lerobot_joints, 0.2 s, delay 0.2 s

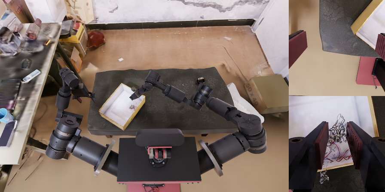R joints -31 99 60 -74 25 87 20, 449 146 189, 31 32 -89, 72 -69 0, 24. L joints 50 71 -97 -112 -48 142 -50, 383 467 245, 2 -2 -100, 4 -100 2, 86. Camera -170 39 1327, 48 2 -88, -1 -100 -2
{"right_j1.pos": -31.0, "right_j2.pos": 98.5, "right_j3.pos": 59.8, "right_j4.pos": -74.1, "right_j5.pos": 25.4, "right_j6.pos": 87.3, "right_j7.pos": 20.4, "right_grip.pos": 28, "left_j1.pos": 49.8, "left_j2.pos": 71.0, "left_j3.pos": -96.6, "left_j4.pos": -112.3, "left_j5.pos": -47.7, "left_j6.pos": 141.8, "left_j7.pos": -50.4, "left_grip.pos": 100}

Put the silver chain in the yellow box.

{"right_j1.pos": -30.1, "right_j2.pos": 100.7, "right_j3.pos": 57.7, "right_j4.pos": -70.7, "right_j5.pos": 24.5, "right_j6.pos": 84.4, "right_j7.pos": 21.3, "right_grip.pos": 21, "left_j1.pos": 49.8, "left_j2.pos": 71.0, "left_j3.pos": -96.6, "left_j4.pos": -112.3, "left_j5.pos": -47.7, "left_j6.pos": 141.8, "left_j7.pos": -50.4, "left_grip.pos": 100}
